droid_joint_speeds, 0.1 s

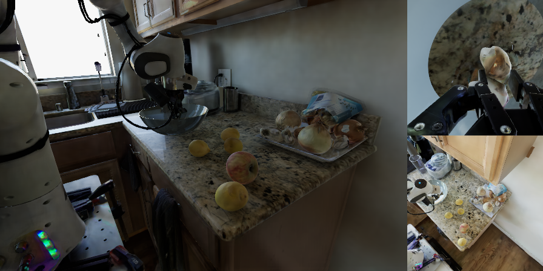R joints 13 4 15 -142 37 160 -7, 470 264 59, 15 34 -93, -5 94 33, 32. Camera 104 -481 305, 52 77 -37, 82 -57 -4

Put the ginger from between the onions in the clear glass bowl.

[0.01, 0.02, 0.00, 0.01, 0.02, 0.01, 0.00, 1.00]
